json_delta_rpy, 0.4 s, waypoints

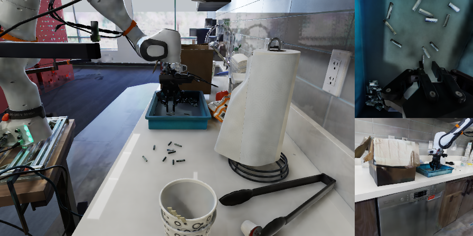R 592 -31 16, -1 -1 -100, -100 10 1, 26. Camera 383 -968 380, 23 89 -39, 97 -25 0

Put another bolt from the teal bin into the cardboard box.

{"arm": {"position": {"x": 1.9, "y": -0.5, "z": 0.1}, "rotation": {"roll": 0.0, "pitch": -0.2, "yaw": -0.1}, "grip": 0.00}}
